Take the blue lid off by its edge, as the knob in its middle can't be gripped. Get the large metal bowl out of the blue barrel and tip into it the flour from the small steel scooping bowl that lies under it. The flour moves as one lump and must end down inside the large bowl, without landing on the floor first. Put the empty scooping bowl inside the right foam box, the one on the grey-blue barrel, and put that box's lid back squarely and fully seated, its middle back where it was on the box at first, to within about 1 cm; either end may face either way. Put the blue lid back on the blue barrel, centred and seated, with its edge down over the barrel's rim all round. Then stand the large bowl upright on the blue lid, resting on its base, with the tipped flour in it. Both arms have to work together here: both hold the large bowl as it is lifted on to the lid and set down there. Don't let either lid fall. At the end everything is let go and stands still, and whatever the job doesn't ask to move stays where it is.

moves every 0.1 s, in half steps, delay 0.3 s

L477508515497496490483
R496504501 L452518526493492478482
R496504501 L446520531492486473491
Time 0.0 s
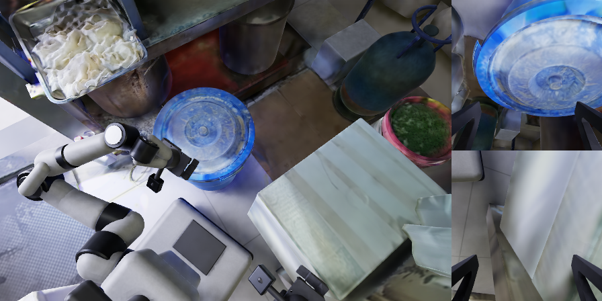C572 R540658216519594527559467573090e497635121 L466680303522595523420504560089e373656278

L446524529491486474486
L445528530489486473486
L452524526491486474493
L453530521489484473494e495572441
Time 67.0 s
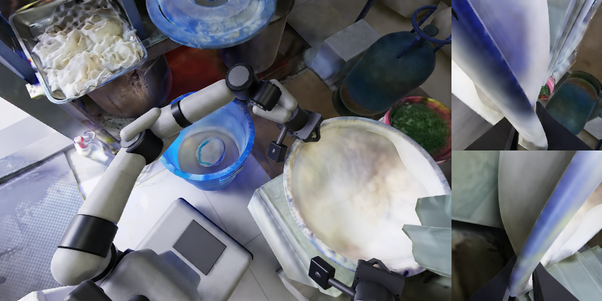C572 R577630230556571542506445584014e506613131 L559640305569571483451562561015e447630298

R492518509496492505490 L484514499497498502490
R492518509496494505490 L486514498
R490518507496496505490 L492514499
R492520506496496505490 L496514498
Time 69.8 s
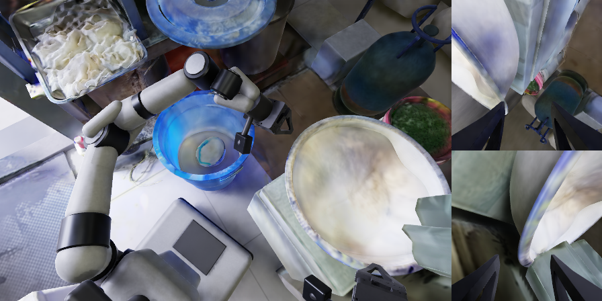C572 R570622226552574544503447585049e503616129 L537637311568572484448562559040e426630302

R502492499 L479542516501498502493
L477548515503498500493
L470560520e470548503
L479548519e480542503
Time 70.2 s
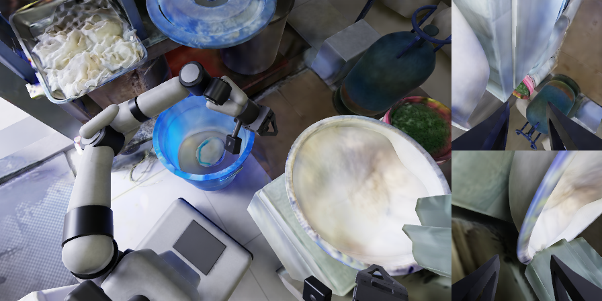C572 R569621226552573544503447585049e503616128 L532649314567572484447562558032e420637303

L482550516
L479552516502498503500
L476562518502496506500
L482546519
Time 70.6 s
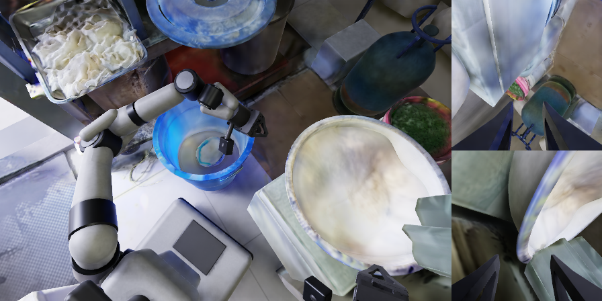C572 R570621225552573544503447585049e503616128 L528659317567573485447561558027e416643303

L485542514501496504500
L484552515502496506500
L480562520502496509500e493536498
L487546515500496507500e497530500
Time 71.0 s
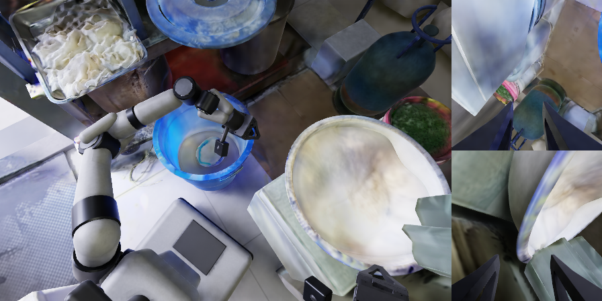C572 R570621225553573544503447585049e503616128 L524670319564575486443559557027e413647303

L488548517500496507500
L486552518503494508500
L483564521503494510500
L487548515500496507500
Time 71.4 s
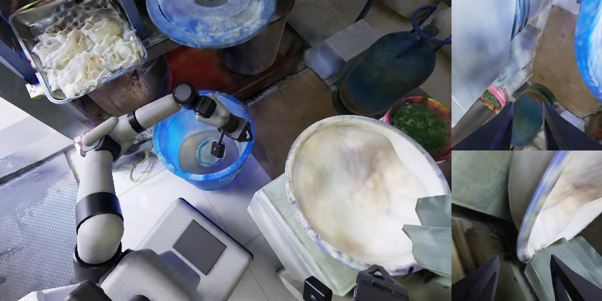C572 R570621225553573544503447585049e503616128 L520681322560579487438556556027e411652302

L489542516502496506500
L484554522503494508500
L480568523502492509500
L487548515499494506500e501532494
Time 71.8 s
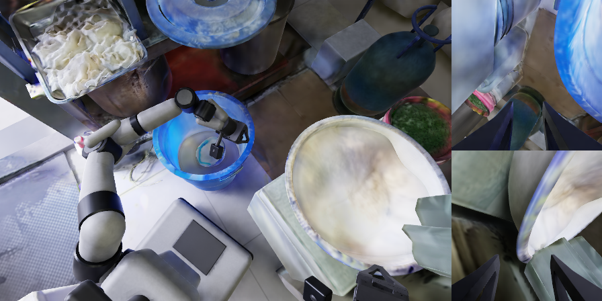C572 R570621225553573544503447585049e503616128 L517690325556582490434551555027e411656302

L488546514499496506500e505532496
L486554521502496509500
L481568525501494512500
L489546516500494507500
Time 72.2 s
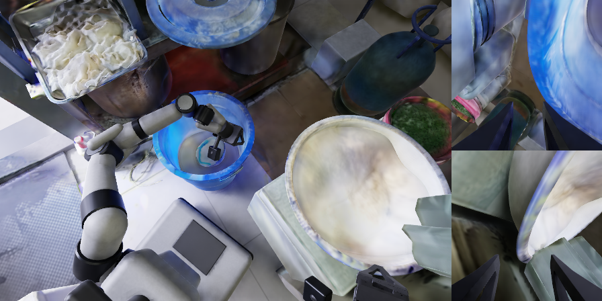C572 R570621225553573544503447585049e503616128 L514702327552585491430548553027e410661301

L490544510502496506500
L484554512502496506500
L483566513502494509500
L487550510499496506500e503534490
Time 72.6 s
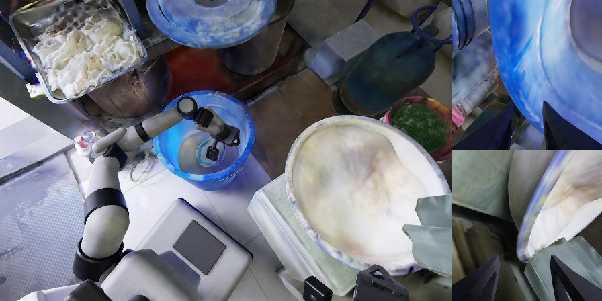C572 R570621225553573544503447585049e503616128 L510713330546589494425543551027e411666300

L489544509501496504500e504534489
L484554509504496505500
L480568510503496508500
L486548505501496504500
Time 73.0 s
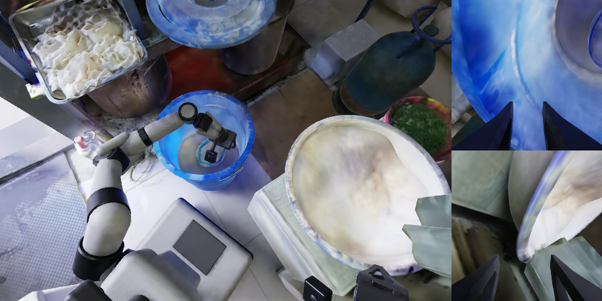C572 R570621225553573544503447585049e503616128 L507724331542590494422539549027e411671298

L489544509501496504500
L486552511502496506500
L483564513502494506500
L486546505
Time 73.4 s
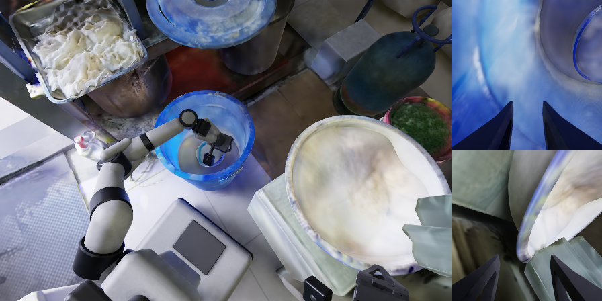C572 R570621225553573544503447585049e503616128 L503735331537593496419535548027e411676296

L486548505501496504500
L487554510502496506500
L484560512502496506500e518534484
L489544506501496504500e513530485
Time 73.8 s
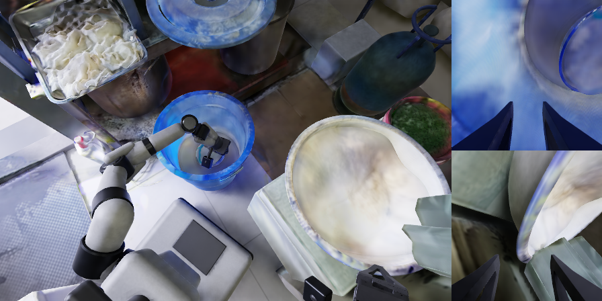C572 R570621225553573544503447585049e503616128 L499747332533594498417530547027e412681294

L493538500500496503500
L493534508501498504500
L492532509
L496524508501498502500
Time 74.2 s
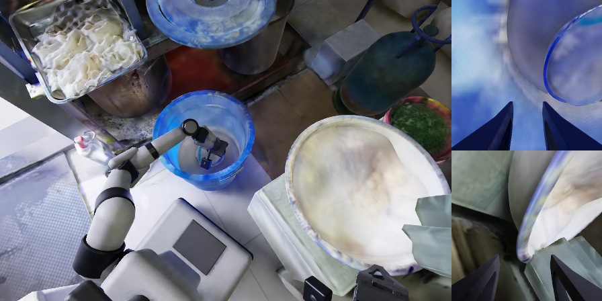C572 R570621225553573544503447585049e503616128 L496756334529596499415526545027e414685292

L499516506
L498516504501498502500
L496514505
L499512508
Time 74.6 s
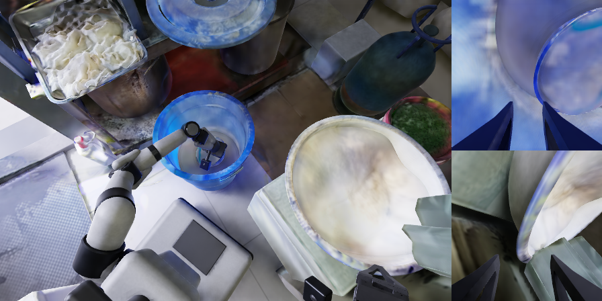C572 R570621225553573544503447585049e503616128 L494762335527596500414524545027e416686291

L500510507503496500500
L499512506
L499510506
L500504507
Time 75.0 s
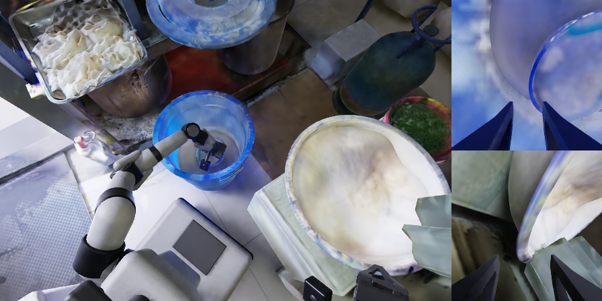C572 R570621225553573544503447585049e503616128 L493765335526597500413523544027e417687291

L503500508
L502498506
L503498508
L503498508
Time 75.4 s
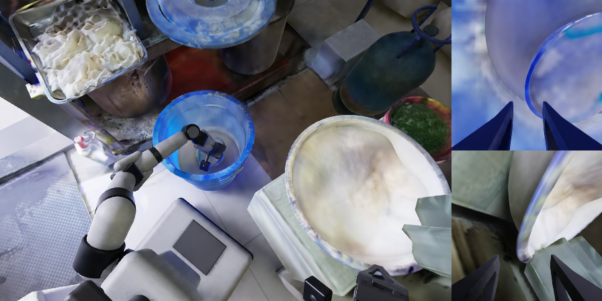C572 R570621225553573544503447585049e503616128 L493766335525597501413523543027e417688291

L503498508
L504498505
hold
hold
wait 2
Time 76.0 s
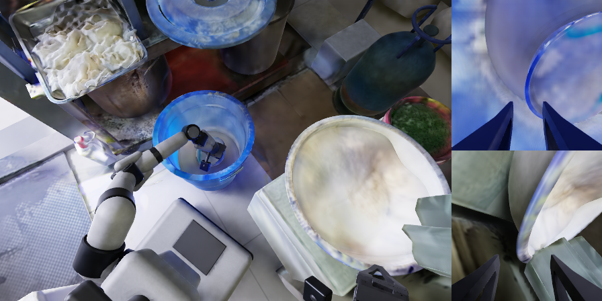C572 R570621225553573544503447585049e503616128 L493766335525597501413523543027e418688290

L504514502
L508528504
L511536501
L517532502
L515514503
L514512502
L511516504
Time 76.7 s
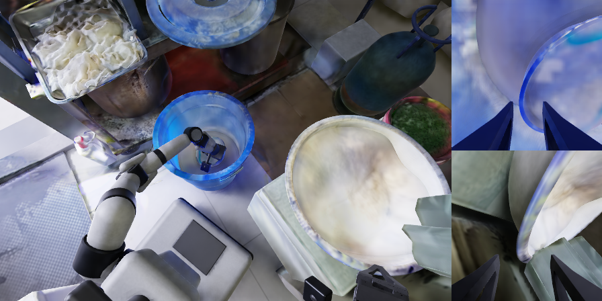C572 R570621225553573544503447585049e503616128 L493774336525597501412522542027e422689290

L510518503
L509510498
L508506501
L508506504
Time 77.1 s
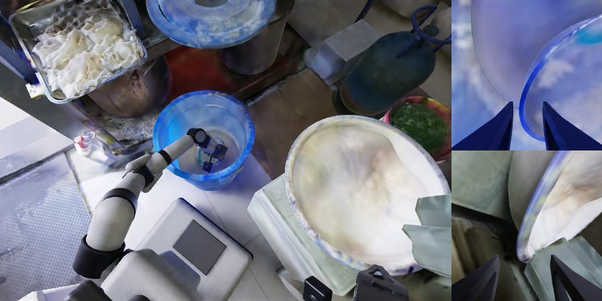C572 R570621225553573544503447585049e503616128 L495777336525597501412523542027e427689290

L507510502
L508508501
L508508501
L507506502
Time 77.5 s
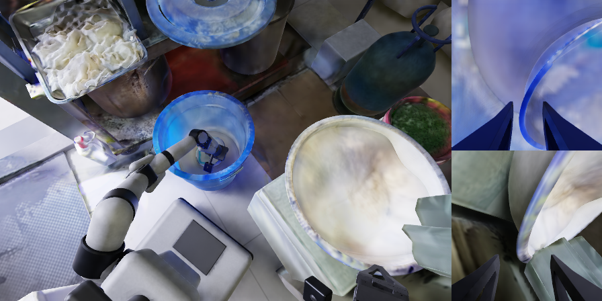C572 R570621225553573544503447585049e503616128 L496779336525597501412523542027e430689290

L504502502
L504498502
L502496503
L502498503
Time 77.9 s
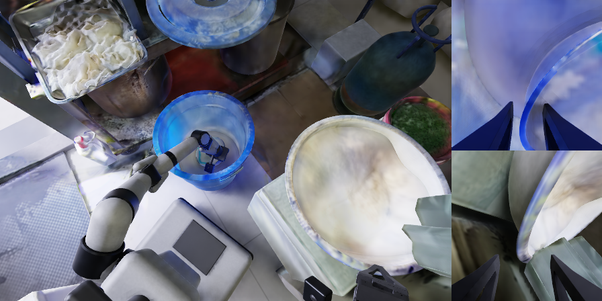C572 R570621225553573544503447585049e503616128 L497781336525597500412523542027e432689290

L501498504
L501498502500500500482
L501496502500500500482
L501498502500500500491
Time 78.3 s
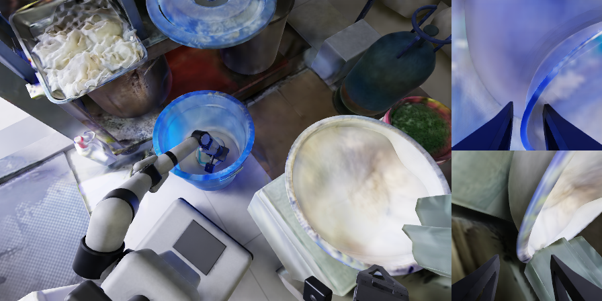C572 R570621225553573544503447585049e503616128 L497781336525597501412523543027e433689290

hold
hold
hold
L498498501500500500492
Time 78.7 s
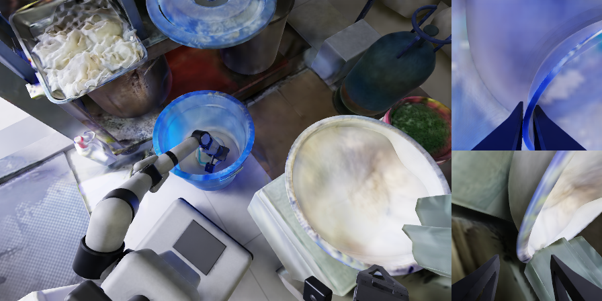C572 R570621225553573544503447585049e503616128 L497781336526597500412523543009e433688290

L500498500500500500492
L500500500500500500493
L500502497
L500500500
hold
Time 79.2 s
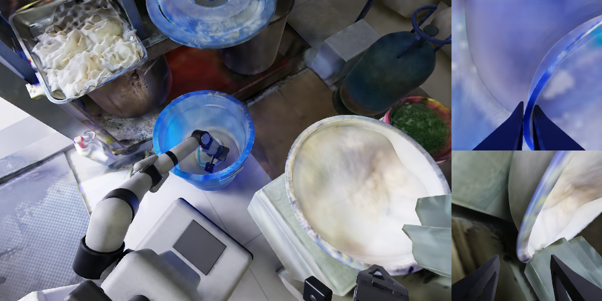C572 R570621225553573544503447585049e503616128 L497781337525597501412523543008e433688290

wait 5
L500456500
L501414502
L507386502
L506378521
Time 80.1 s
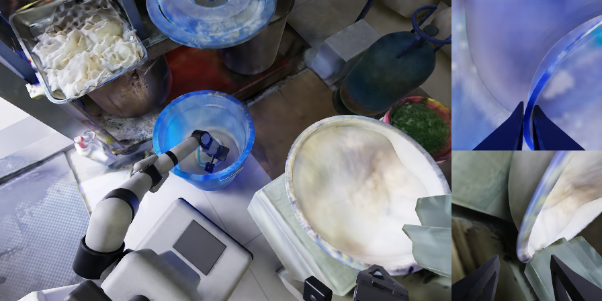C572 R570621225553573544503447585049e503616128 L496780335524597500412522542008e430688290

L506374521
L501378517
L502374516
L508370517505502496494e473458521
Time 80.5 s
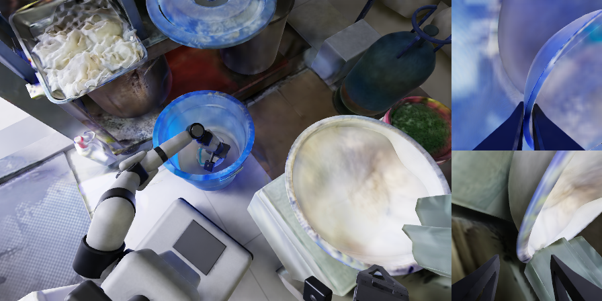C572 R570621225553573544503447585049e503616128 L497760334524597498412523542008e419686292

L511368517505500496494e479456521
L508372517505500496493
L509372511505500496494
L507370515506500498494
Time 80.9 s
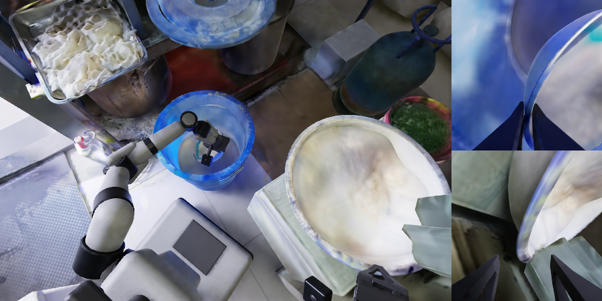C572 R570621225553573544503447585049e503616128 L496739335524597498412523542008e413678296

L508368507505502496494
L513368500505502494494
L515368483504502492494
L514368472501504492494
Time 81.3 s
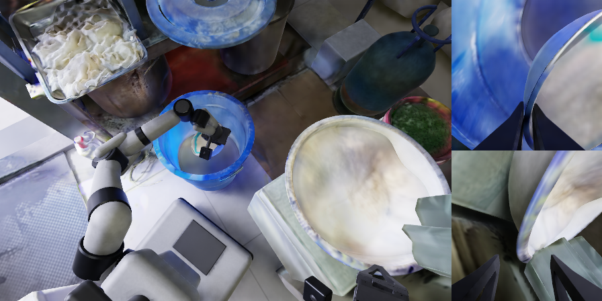C572 R570621225553573544503447585049e503616128 L497718335524597497412523542008e409667299

L509412483502504493494
L507456502505500496494
L500488507
L501490504
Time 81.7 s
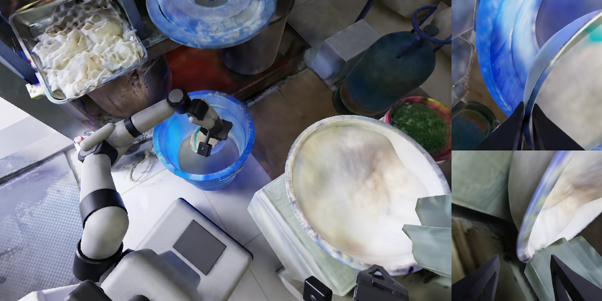C572 R570621225553573544503447585049e503616128 L499697330528596496415527544008e406658301

L502486506
L503486508
L502486506
L504486505
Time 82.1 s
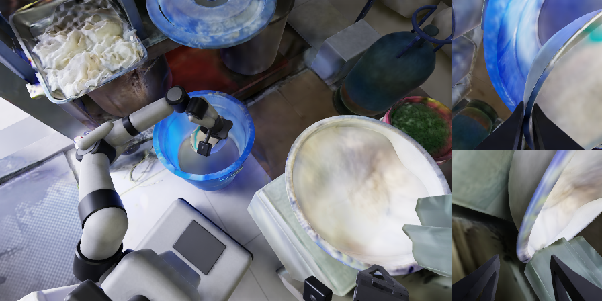C572 R570621225553573544503447585049e503616128 L499697330528596496414527543008e406656301

L504492502
L503496500
hold
hold
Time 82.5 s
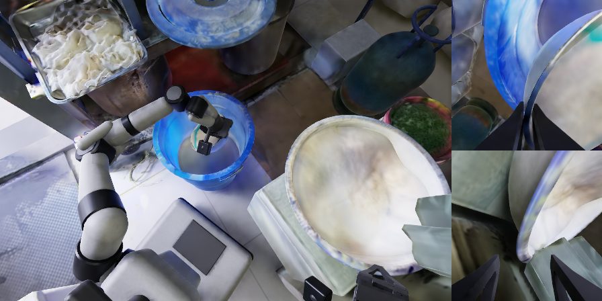C572 R570621225553573544503447585049e503616128 L499696331528596498414527543008e406656301

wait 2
L504458479496502495494
L508416458496504491494
L516384445496506488494
L516384448497506490494
L511394451494504492494e488426494
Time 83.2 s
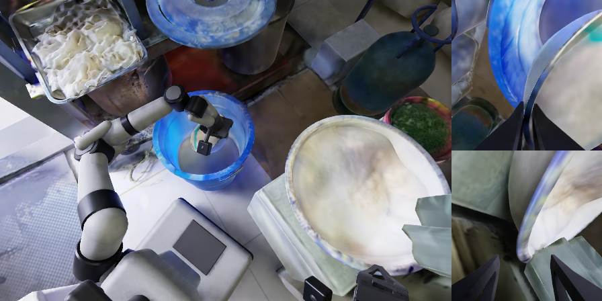C572 R570621225553573544503447585049e503616128 L500689327530595496415529544008e405652301

L509398453494504492494e490426490
L511392451494504489494
L514388449493504488494
L513394447493504490494
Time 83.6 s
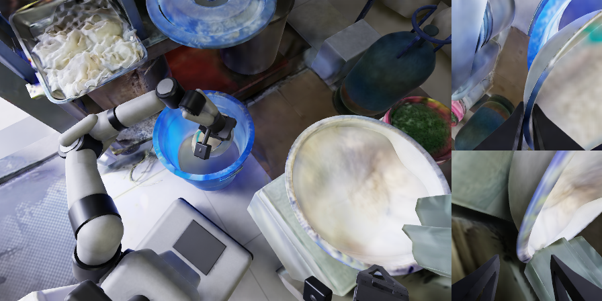C572 R570621225553573544503447585049e503616128 L502668317536593492418535546008e403640300

L512396450493504490494
L512394450494504489494e505442486
L514392449494504489494e505440484
L516388448491504489494
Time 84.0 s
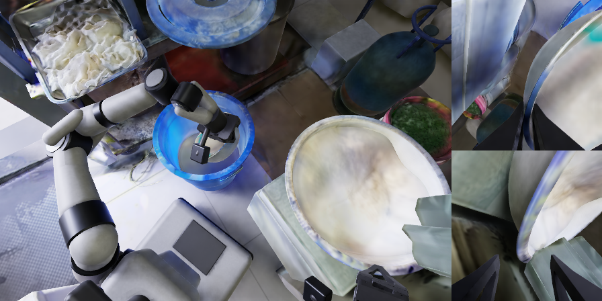C572 R570621225553573544503447585049e503616128 L505646307542590487422542546008e403629299

L516388455491502489494
L530396454493498490494
L543398457494494489494
L565408463496488491494e552448486
